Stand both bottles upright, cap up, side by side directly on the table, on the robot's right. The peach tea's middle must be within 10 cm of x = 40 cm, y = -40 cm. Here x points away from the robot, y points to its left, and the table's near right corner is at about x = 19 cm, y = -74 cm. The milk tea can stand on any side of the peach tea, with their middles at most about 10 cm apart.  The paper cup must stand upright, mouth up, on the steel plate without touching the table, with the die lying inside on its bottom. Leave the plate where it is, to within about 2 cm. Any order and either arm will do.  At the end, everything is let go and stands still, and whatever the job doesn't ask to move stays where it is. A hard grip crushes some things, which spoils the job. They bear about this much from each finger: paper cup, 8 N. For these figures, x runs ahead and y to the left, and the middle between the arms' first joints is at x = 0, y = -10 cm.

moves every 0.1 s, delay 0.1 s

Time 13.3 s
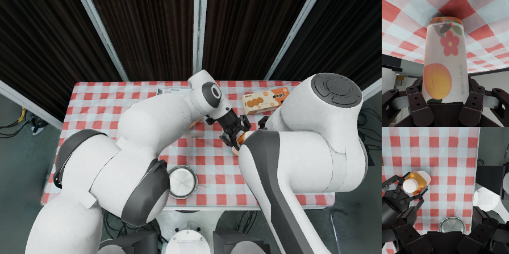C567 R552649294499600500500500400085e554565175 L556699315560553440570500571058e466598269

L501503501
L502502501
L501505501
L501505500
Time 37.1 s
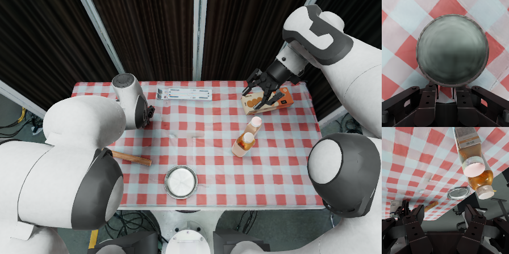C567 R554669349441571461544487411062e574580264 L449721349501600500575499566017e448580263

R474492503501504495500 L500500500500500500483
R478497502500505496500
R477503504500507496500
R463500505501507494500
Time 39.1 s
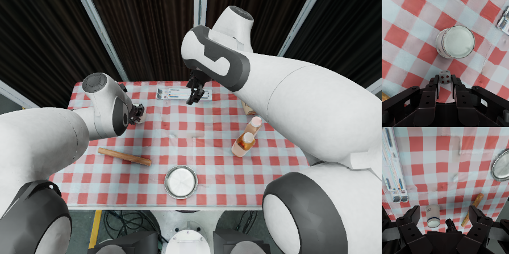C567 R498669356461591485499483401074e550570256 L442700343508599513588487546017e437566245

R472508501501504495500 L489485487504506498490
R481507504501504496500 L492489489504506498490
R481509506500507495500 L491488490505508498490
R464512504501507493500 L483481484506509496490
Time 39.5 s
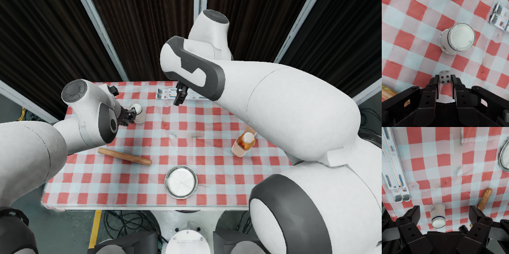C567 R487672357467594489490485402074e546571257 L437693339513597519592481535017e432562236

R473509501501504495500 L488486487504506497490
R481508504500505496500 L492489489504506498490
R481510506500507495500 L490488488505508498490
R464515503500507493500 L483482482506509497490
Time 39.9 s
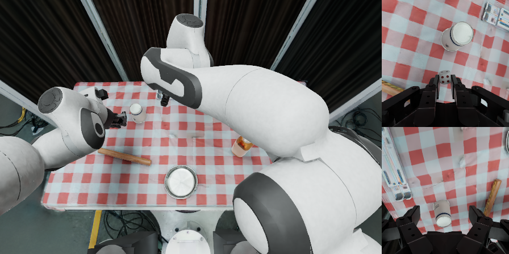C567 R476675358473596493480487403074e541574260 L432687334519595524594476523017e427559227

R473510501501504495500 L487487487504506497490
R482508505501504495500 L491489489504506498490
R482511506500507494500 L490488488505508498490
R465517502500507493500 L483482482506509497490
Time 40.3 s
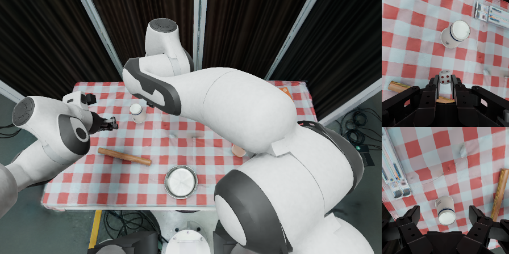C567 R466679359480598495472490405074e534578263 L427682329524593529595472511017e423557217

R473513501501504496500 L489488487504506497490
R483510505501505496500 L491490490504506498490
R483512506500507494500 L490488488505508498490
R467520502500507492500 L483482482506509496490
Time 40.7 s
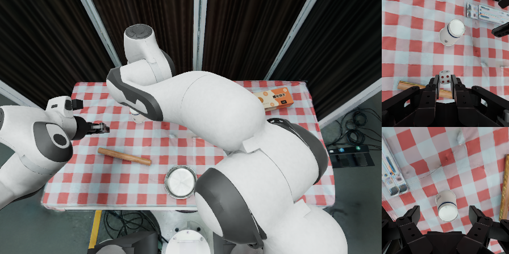C567 R456684360487599497463493407074e527584266 L422676323530590532595469498017e419557207

R474515500501504495500 L488487486504506497490
R485515504501505496500 L489489488503507498490
R488519506500507495500 L488487486505510499490
R477527502501506493500 L482481482506509497490
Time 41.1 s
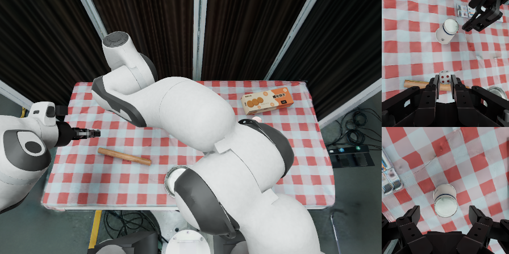C567 R447689360494600499457496410074e520590269 L417671318536587534593466487017e416558198

R482523500501503496500 L484482482505508497490
R497511502 L491488488504507498490
R507505504 L491490492503506498490
R501508500 L492492492503505498490
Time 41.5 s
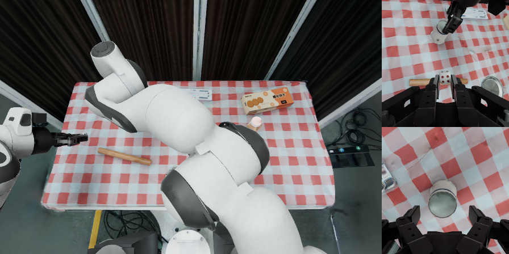C567 R441698361500600500452500412074e513599271 L411664312545582536589464472017e413561186

R496510497500501500500 L493493493502504499490
R497507499 L496495495
R501503501 L497496496501502499490
L496495496501502499490
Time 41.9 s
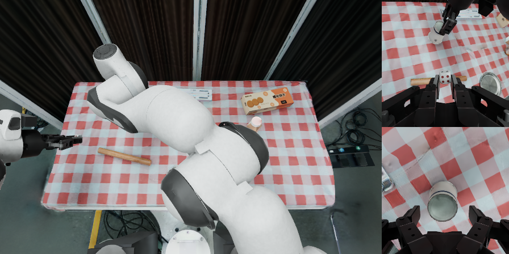C567 R441700360500600500451500413074e513599271 L408661310547580537587464466017e412563183

L496495496501503499490
R500502500 L496495495501503500490
R500502500 L496496496501502499490
R500502500 L497497497
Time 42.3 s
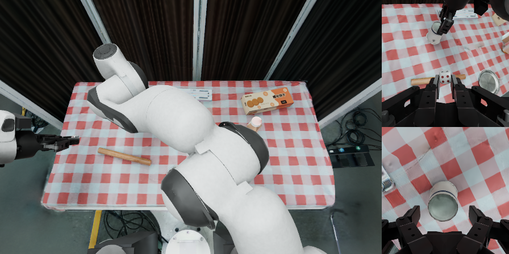C567 R441700360500600500451500413074e513599271 L407659308550579536585464463017e412563181

hold
hold
hold
R499506502
R498511503
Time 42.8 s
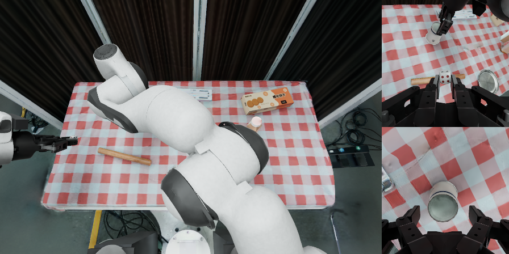C567 R441701360500600500451500413074e513600271 L406659308550578536585463462017e411564180

R498513504499500499500
R499506503
R499502501
R500503499
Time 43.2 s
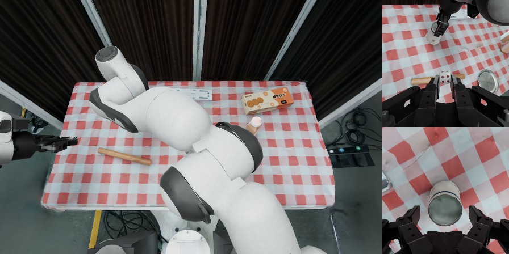C567 R441705362500600499451499413074e512604273 L406659308550579536585463462017e411564180

R500508498
R500509500
R500507501
R500504500
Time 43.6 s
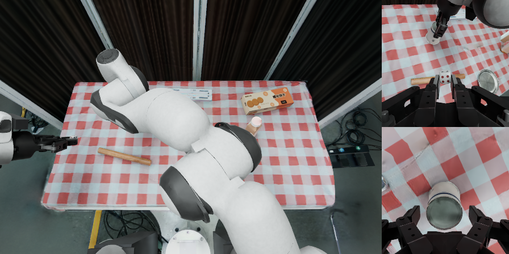C567 R441708361500600499451499413074e512605273 L406659308550579536585463462017e411564180

R500501500500499500481
R500500500500499500481
R500500500500500500485
R500500500500500500494
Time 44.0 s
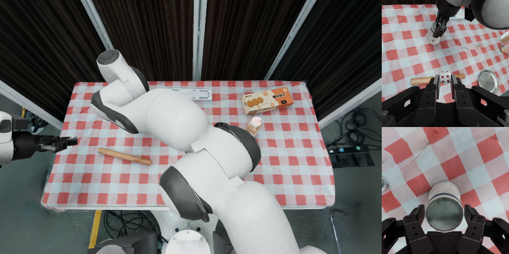C567 R441708361500600499452499413058e511605274 L406659308550579536585463462017e411564180

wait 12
R500501500
hold
R500502500
R500503500
R500503500
R500502500
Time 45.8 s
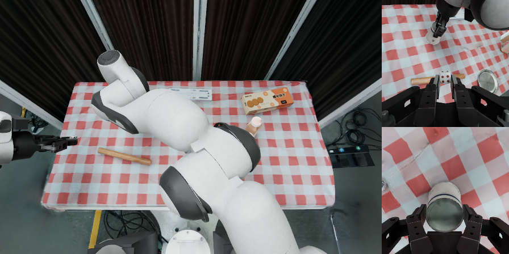C567 R441709361500600499452499412055e511606274 L406659308550578536585463462017e411564180

R500502500
hold
R500502500
R500502500
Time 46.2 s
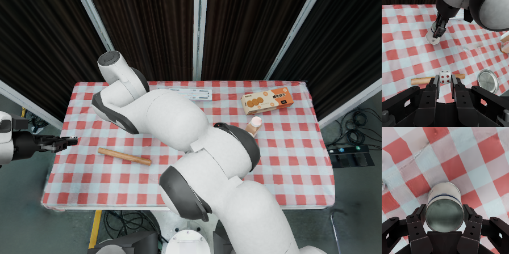C567 R441710361500600499452499412055e511606274 L406659308550578536585463462017e411564180

R500502500
R500502500
R500502500
R500502500
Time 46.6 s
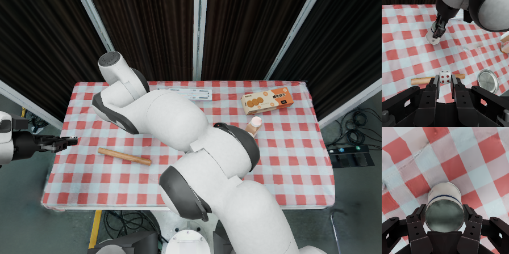C567 R440710361500600499452499412055e511606274 L406659308550578536585463462017e411564180

R500503500
R500503500
R500504500
R500500500
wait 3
R500496500
R500492500
R500482500
R501475499
R501482499
R501495498
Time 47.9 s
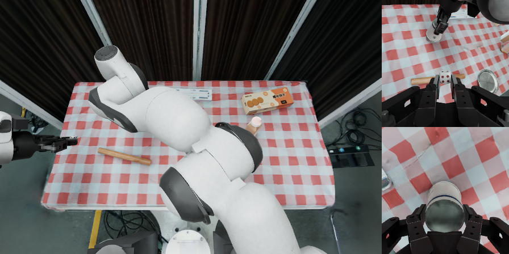C567 R440703362500600499452499412055e512604273 L406659308550578536585463462017e411564180

R500505499
R500503500
hold
R500498500
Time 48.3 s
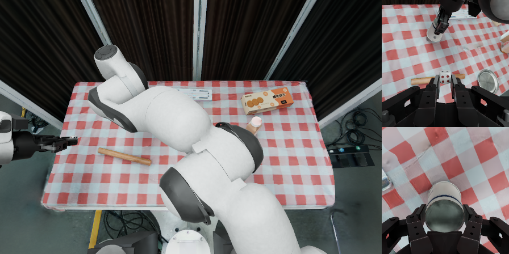C567 R440703361500600499452499412055e512603273 L406659308550578536585463462017e411564180

hold
hold
hold
R500498498498501503500 L502494506500503499490
R500496497497502505500 L503487511499506498490
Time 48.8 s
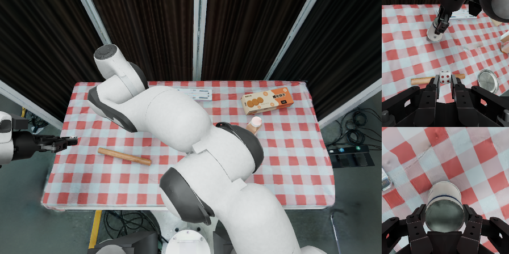C567 R440703361500600498451498413055e512603273 L407658308551578536585463462017e411563181

R502494496495503508500 L502479521497509496490
R502493494495503510500 L501477527497511494490
R501493494495503510500 L501478527497511494490
R501493494495503509500 L500479527499510494490
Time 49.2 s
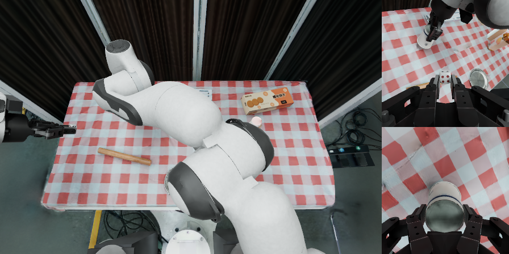C567 R441701360488599492448487415055e517600274 L408650316559576526576457452017e409561192

R500492493494503509500 L500477526500510493490
R500492493494503510500 L500476528500510493490
R501495496496502507500 L500486520499507496490
R501495496496502507500 L501485520501507496490
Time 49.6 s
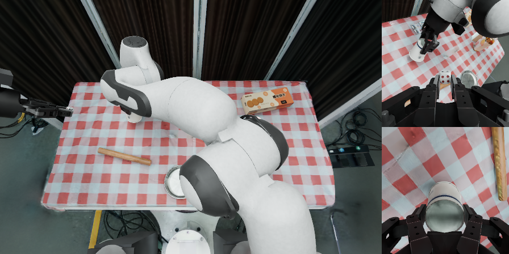C567 R441697357475596485447473419055e522597275 L408641326568571516565450443017e411559210

R499494494495503509500 L501481521504509493490
R501492493494504511500 L500474528504510492490
R503495496497503506500 L501486521502506496490
R500495495497502507500 L503486518504506496490
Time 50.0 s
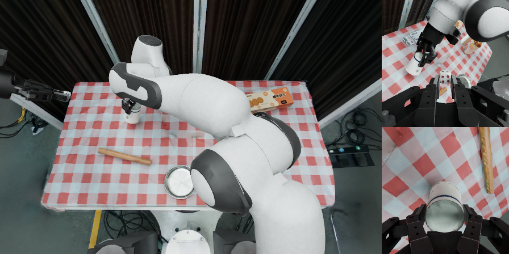C567 R441695356464591480447462424055e527595275 L409634333575565511554448434017e416559225

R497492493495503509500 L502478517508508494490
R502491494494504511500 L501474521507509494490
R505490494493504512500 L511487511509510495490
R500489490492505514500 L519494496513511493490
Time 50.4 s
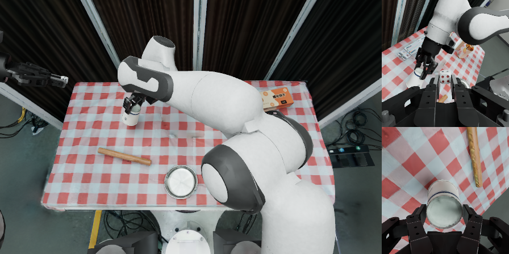C567 R442692354450583475449449430055e533593276 L411625341581559507541452423017e421562237

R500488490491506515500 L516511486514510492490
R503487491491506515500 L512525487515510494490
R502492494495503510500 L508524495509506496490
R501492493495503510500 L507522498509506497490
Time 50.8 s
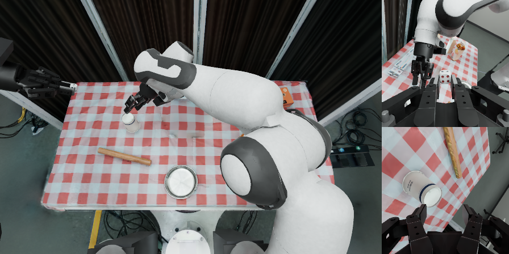C567 R442688351434569471456432441055e540592277 L416628336586551504526464410017e420562236

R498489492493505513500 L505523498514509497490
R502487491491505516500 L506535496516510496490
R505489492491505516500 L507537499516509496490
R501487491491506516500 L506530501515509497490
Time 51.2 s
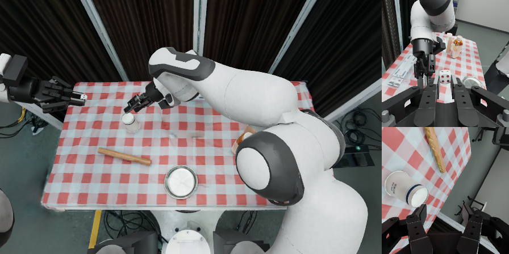C567 R442684348421553469465420451055e546591278 L419639334589546502513480403017e421563241

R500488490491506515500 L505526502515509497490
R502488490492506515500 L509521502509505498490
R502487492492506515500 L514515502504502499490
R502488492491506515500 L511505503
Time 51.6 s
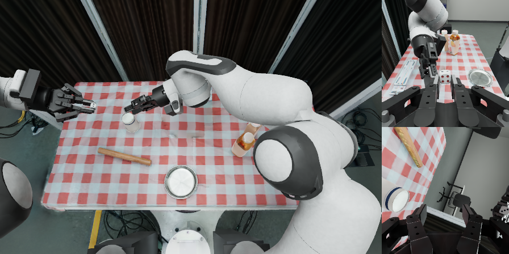C567 R443678344409529471482408465055e554593279 L421651334590543500501498400017e423567248

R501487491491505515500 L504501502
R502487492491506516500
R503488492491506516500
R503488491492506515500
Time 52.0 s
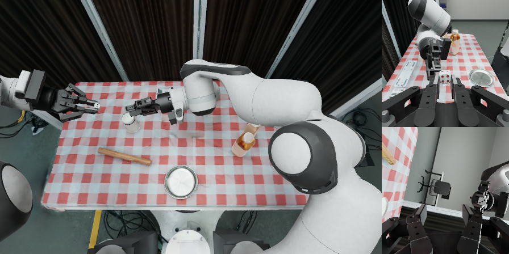C567 R444672341402501478503402481055e563597281 L424652334590543500500500400017e423566247

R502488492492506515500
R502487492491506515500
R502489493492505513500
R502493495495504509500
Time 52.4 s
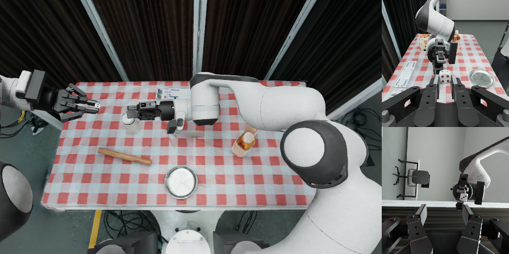C567 R445667337403477488524403492055e569602282 L424652334590543500500500400017e423566247

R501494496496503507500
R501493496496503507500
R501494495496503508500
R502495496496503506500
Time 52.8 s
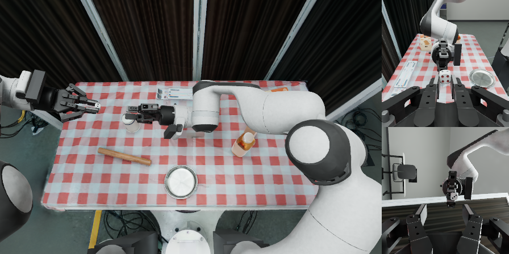C567 R445664336406465494535406497055e573605283 L424652334591543500500500400017e423566247

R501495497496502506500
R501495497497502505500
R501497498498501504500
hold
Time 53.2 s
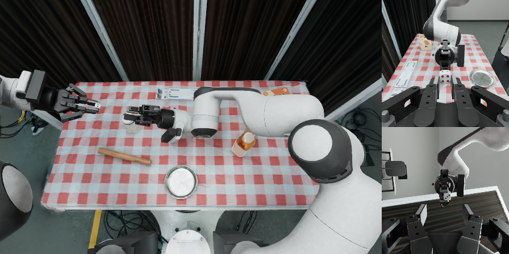C567 R446663335409458498542409501055e575608284 L424652334591543500500500400017e423566247

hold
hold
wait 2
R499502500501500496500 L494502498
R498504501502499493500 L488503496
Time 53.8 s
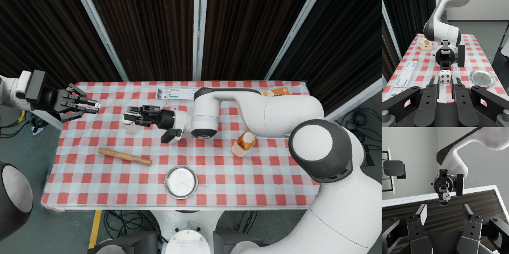C567 R446663335409458499542409501055e575608284 L424652335590543501500500400016e423567248

R496506503504498488500 L477506490
R494508504505497485500 L471508486
R493510505504497483500 L467509485
R493509504504497484500 L468509486
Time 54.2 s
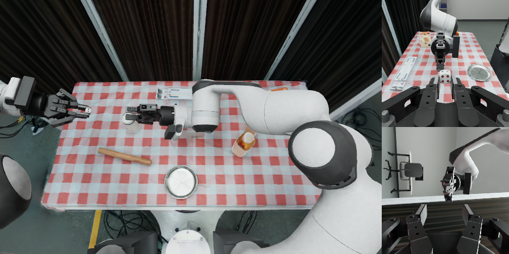C567 R444666336403476494525403496055e571601281 L414655331591542501501501400016e421568250

R496508503503498489500 L479506491
R496508504503497489500 L485504493
R495511505504497485500 L488503494
R493511507505497481520 L491502495
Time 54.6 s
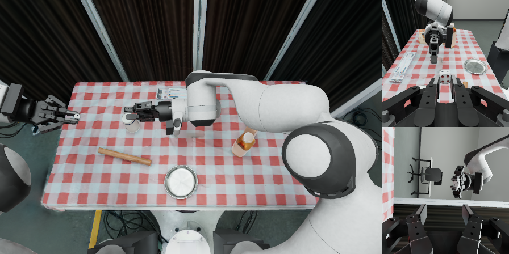C567 R443670338401495490506401492055e565593278 L405658327591542501501501400016e418571254

R491508505505497481520 L497500497
R493511505505496482516 L502499499
R495513506505496482507
R494512506505497482500
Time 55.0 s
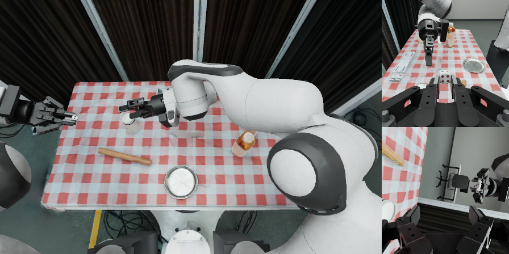C567 R440674340404524486479404483075e556586274 L404658327591542501500501400016e417571254

R493511505505497482500
R493511505504497482500
R495511507504497481500
R495512507505497481500
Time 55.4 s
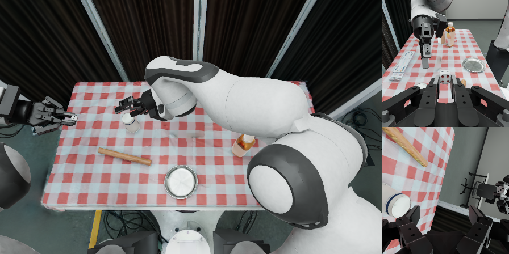C567 R437678342414549485455414475075e547583271 L404658326591542500500500400016e417571254

R494511506505496481500
R495512506505497482500
R496512507505497482500
R497512505505497481500
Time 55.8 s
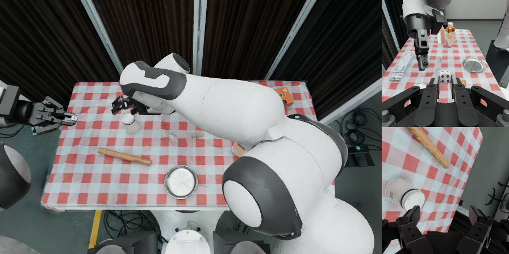C567 R435682344429569486437429467075e538582268 L404658326591542500500500400016e417571254

R496512505504497481500
R496512505505497481500
R497513507505497481500
R497513506505497481500
